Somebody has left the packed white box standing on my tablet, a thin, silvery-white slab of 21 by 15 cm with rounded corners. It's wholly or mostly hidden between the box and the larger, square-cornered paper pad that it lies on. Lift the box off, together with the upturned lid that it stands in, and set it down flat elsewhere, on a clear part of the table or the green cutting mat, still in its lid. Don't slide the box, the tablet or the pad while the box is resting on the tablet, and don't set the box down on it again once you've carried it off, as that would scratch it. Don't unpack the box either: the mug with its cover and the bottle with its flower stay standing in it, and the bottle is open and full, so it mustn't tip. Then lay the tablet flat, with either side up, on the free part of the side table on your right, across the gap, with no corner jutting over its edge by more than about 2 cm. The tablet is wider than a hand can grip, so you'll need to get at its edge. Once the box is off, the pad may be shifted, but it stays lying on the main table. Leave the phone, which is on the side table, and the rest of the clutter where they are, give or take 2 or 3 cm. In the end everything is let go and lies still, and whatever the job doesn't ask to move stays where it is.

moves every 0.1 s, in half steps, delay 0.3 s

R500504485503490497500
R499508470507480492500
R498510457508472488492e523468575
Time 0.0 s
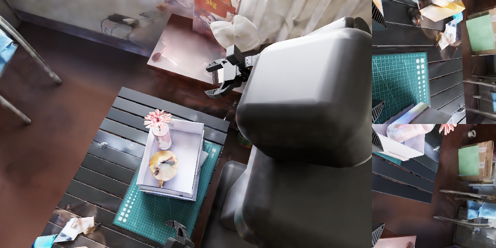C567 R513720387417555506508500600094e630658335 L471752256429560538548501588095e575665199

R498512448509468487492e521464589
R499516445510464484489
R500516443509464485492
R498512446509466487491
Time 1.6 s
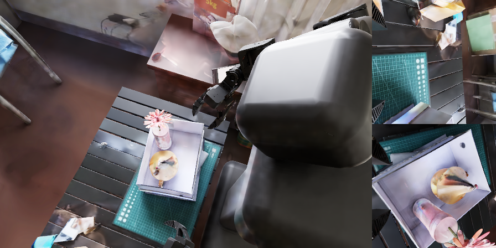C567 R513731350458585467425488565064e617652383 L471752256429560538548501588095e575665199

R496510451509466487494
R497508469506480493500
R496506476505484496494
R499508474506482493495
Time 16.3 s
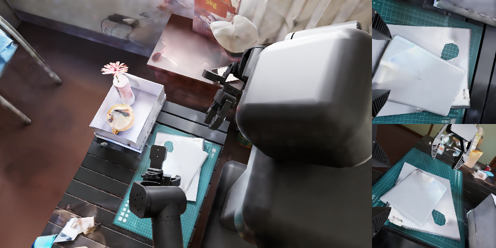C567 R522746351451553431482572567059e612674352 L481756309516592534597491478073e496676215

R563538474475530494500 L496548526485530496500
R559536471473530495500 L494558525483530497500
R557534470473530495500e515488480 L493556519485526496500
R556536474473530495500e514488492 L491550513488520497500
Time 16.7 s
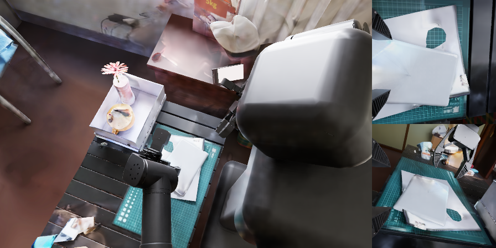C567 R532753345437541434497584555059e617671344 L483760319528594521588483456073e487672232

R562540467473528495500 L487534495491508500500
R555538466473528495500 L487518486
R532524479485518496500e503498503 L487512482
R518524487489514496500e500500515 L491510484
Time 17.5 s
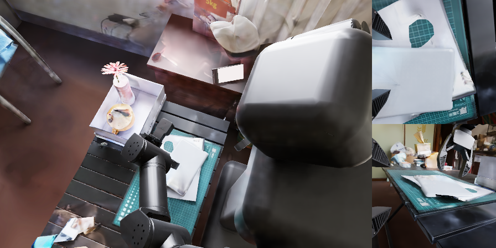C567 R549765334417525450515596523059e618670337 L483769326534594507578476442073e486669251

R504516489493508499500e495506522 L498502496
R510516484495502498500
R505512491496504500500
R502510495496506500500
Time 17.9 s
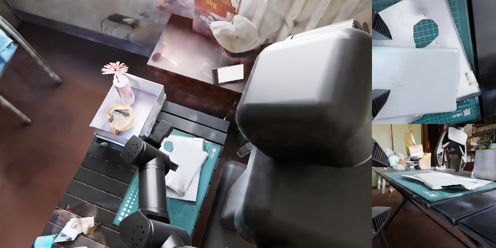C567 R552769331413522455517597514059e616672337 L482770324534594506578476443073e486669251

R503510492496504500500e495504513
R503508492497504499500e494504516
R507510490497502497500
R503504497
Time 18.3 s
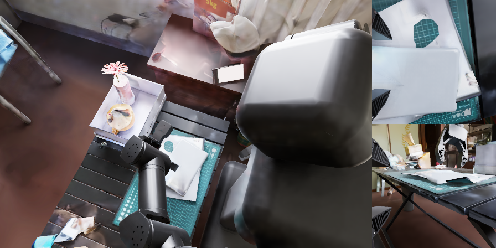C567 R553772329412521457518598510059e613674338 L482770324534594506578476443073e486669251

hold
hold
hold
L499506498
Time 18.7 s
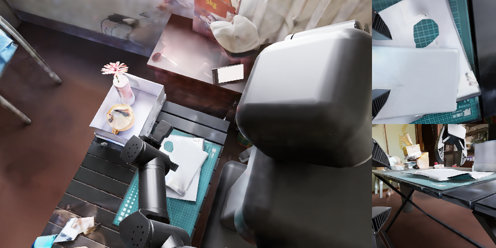C567 R553773327412521458519598508059e613674340 L482770324534594506578476443073e486669251

L497510497
L499508498
L503508501502498499500
L503512501
L500510500
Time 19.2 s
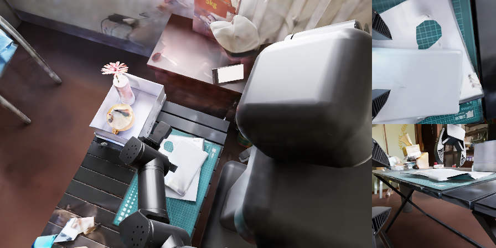C567 R553773327411521458519598508059e613674340 L481771323533594506579476443073e486669251

L501506502
L502506505
L502508504
L503508503
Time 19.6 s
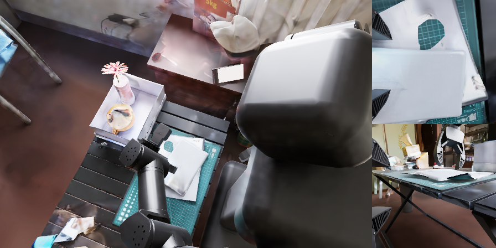C567 R553773327411521458519598508059e613674340 L481773323533594507579476443073e487670251

L504506505
L504508505
L503508503
L500500500
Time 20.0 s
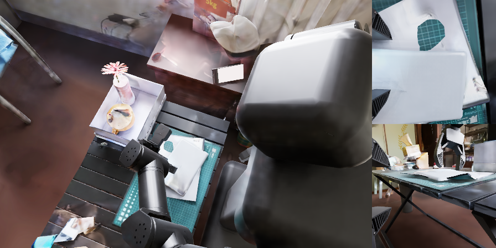C567 R553773327411521458519598508059e613674340 L481774323533594507579476443073e487670252

L500500500
L503504503
L503502503
L503500503
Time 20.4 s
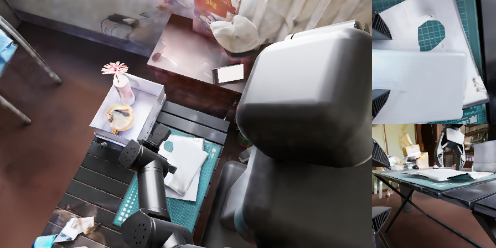C567 R553773327411521458519598508059e613674340 L480774323533594507579476443073e487670252

L503500503
L510500502
L517498503
L529498500
L531500495
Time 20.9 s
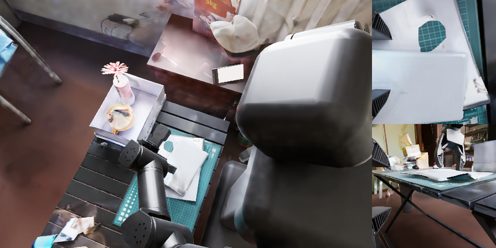C567 R553773327411521458519598508059e613674340 L480774323533594507579476444073e488670252

L545502488
L557500485
L567500483
L560500488
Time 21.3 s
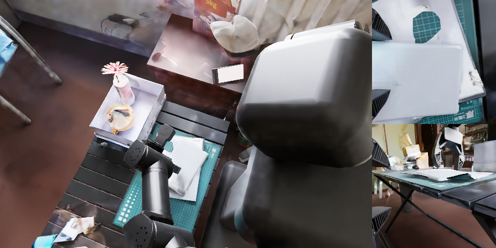C567 R553773327411521458519598508059e613674340 L485774322533594508579477444073e488671249

L550502488
L538502492
L532500492
L529500491
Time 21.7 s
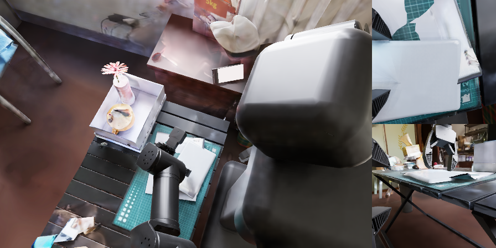C567 R553773327411521458519598508059e613674340 L495774320533594508579477444073e490674244

L525502493
L522502495
L519502494
L519500494
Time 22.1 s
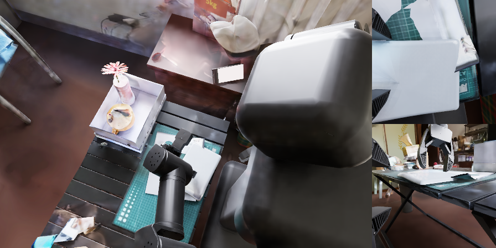C567 R553773327411521458519598508059e613674340 L500774318533594508579477444073e492676242

L519500494
L518502496
L512502497
L510500498
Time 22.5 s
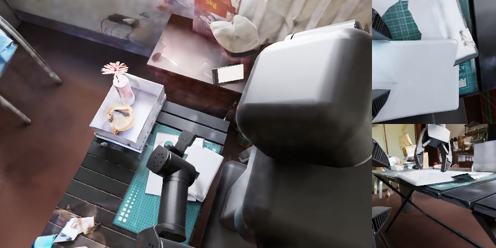C567 R553773327411521458519598508059e613674340 L502774318533594508579477444073e493676241

L508500499
L508500499
L506502499
L506502499
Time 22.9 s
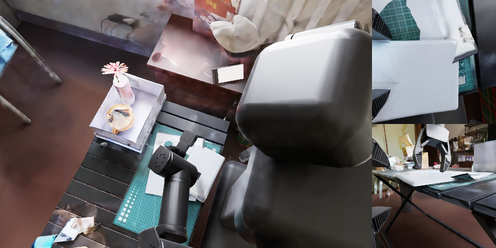C567 R553773327411521458519598508059e613674340 L503774317533594508579477444073e493677240

L505500498
L504500498
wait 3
R482506499500494500500 L506500499
R464510499500490500500 L512500497
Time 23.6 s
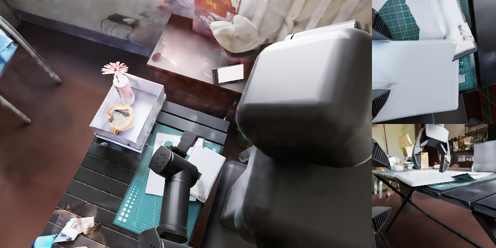C567 R553773327411521458519598508059e612675340 L504774317533594508579477443073e493677240

R448512497501488502500 L517500494
R448512493500488500500 L517500494
R455512488500492500500 L517500494
R461510482e480510514 L517500494
R470510478e485506511 L515500495
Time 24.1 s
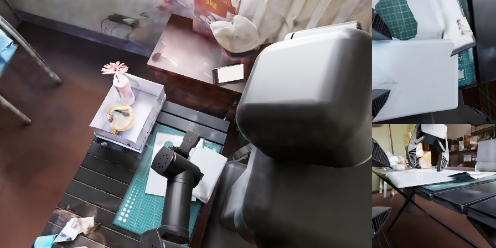C567 R546775327414520453518598509059e608677342 L507774316534594507579476443073e494677239

R480508474 L515502495
R489502485500498500470 L503492497
R497496493500500500470 L491482500
R500494496500500500460 L477466497
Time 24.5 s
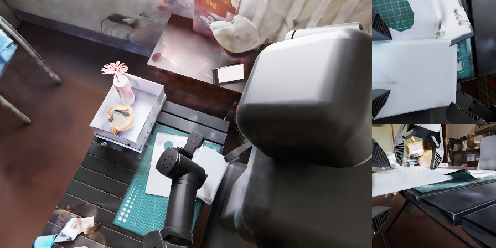C567 R538777325415520451518598510059e604679345 L511774315534594507579476443073e495678238

R505494496499500498462 L469454494
R504496498499500498473e511494515 L462444489
R504500498501500497486e507494516 L458436486
R507504497503498497487 L466456493
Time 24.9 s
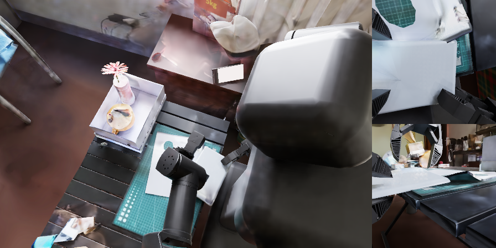C567 R536776324415520451517598510022e605679345 L510770314535594506578475443073e493677236

R507504497501498497487 L461464487503498501500
R507504497501498497487 L456458471504498498500
R507504497 L452464476
R507498497 L456468476507498501500
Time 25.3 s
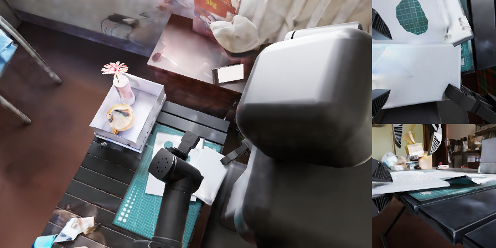C567 R536774324415520451517598510014e606678346 L505760310535593507578475443073e488674230

R507492497 L453468464508498499500
R507488497 L443470458506496499500
R509474500e533478520 L445470461508496499500
R510460507e543468527 L448470462507498497500
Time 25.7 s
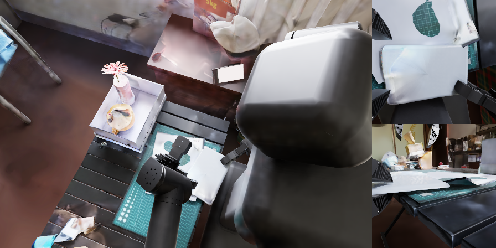C567 R536774324415520451517598511013e608677347 L498754303537593509578475443073e485670221

R511470504500498500490 L460480474
R509468505498500501492 L478488495
R507462510500500500493 L491494504
R504460514501500502493 L491496504
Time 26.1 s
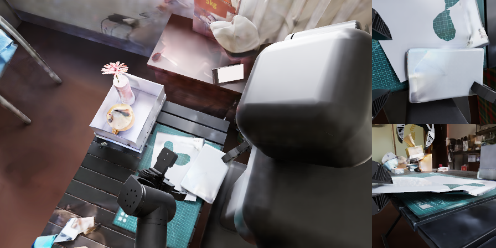C567 R537768325416521451518598511009e614672350 L490749295539591513578474443073e483665210

R501466508 L490496502
R501472506 L490496502
R500474504 L490496502
R497476503 L493496503
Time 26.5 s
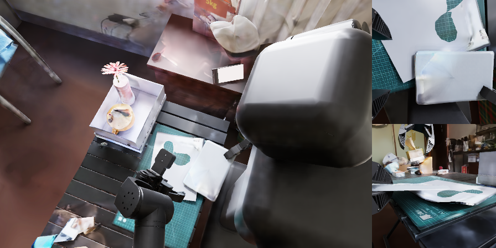C567 R538762327416522451519598511008e619668352 L489748294539591513578475443073e482665209

R497480503 L495498502
R497480503
R497480503
R498480501
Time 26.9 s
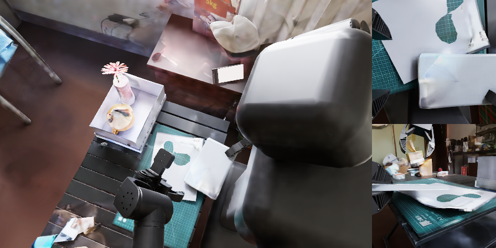C567 R539759328416522451519598511008e622665353 L488748294539591514578475443073e482664209

R498484501
R496490502
R496492500
R496492500
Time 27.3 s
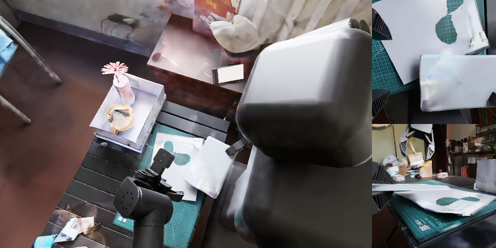C567 R539756329416522451519598511008e624663354 L488748294539591514578475443073e482664209

R496492500
R496494500
R497494499
R497496499
hold
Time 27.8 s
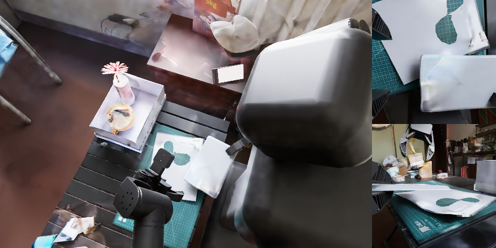C567 R539756329416522451519598511008e624663354 L488748294539591514579476443073e482664209

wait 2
R507494521500510500494
R514490540499520498494
R521486556501530497494
R524484562501534497494
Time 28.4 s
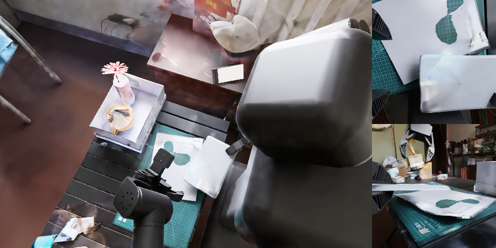C567 R539755330415521452518598510008e625662353 L488748294539591514579476443073e482664209

R517492538501520497494
R516492539500520496494
R517484556501530497494
R517490543501522497494
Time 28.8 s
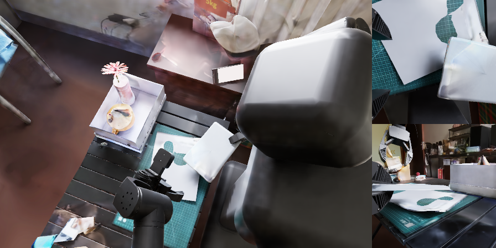C567 R543752340407522469521598506008e629658349 L488748294539591514579475443073e482664209

R519490542501522497494
R519484557501530497494
R518490545501522497494
R516490541501524497494
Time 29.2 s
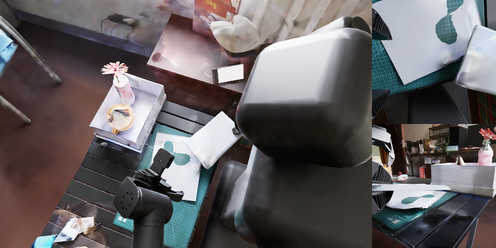C567 R545749350404523485523597503008e633655345 L488748294539591514579476443073e482664209

R517484556500532496494
R515486561500538496494e514478483
R504488557501538497494e509484485
R493492538498534496494
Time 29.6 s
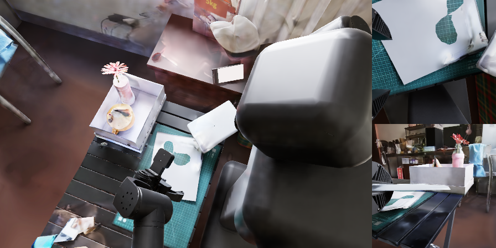C567 R549747360403525504525597498008e635652340 L488748294539591514579476443073e482664209

R487492534497536497494
R485490540499536498494
R484490542499536498494e494506481
R480490544499536498494e493510490
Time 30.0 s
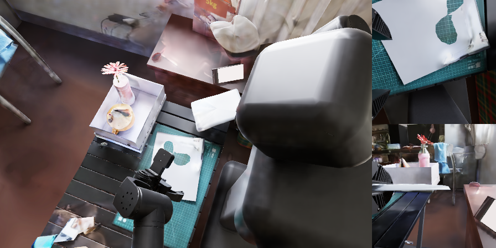C567 R549745371409528531526596490008e636649334 L488748294539591514579476443073e482664209

R476492535499534498494
R476490535497536499494
R478490539497538499494e476526476
R471490548499534498494e474534496
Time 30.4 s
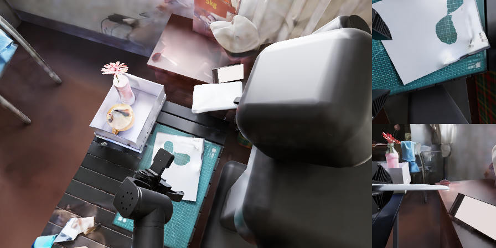C567 R547743381422530554525595483008e634651328 L488748294539591514579476443073e482664209

R460494551499528498494
R455492560501524497494
R456494562503520497494
R459494560503516497494e469546543
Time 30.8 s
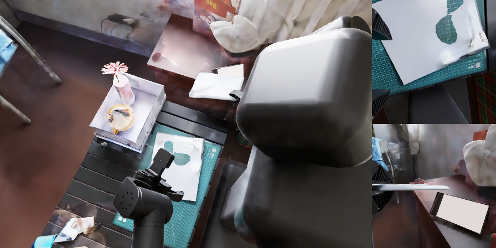C567 R544743390439534572522594475008e629657323 L488748294539591514579476443073e482664209

R458498558503512497494e468544556
R451498557503510497494
R450498560503512497494
R470496540503508497494e471528544
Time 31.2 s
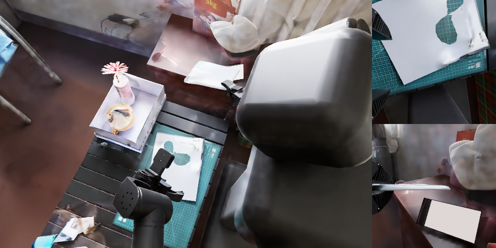C567 R537743402452535580521594472008e621666326 L488748294539591514579476443073e482664209

R471496544503508497494e472524554
R460500551502508495494
R449494562503510497494
R469494543504508498494
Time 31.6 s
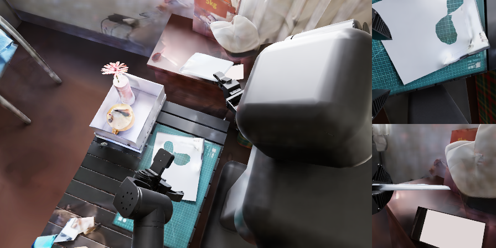C567 R530744412460536584522593470008e613674334 L488748294539591514579476443073e482664209

R471494544503508497494e460518551
R468500556502512495494e445520562
R451492566505512496494
R465494540503506497494
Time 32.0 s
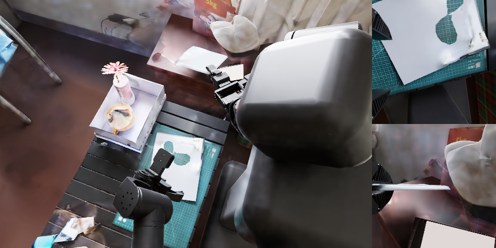C567 R524745421467538587522592468008e604679341 L488748294539591514579476443073e482664209

R471498542503506497494
R468506556504510494494
R463502563504510494494e425508547
R468516561503508492494e428504546
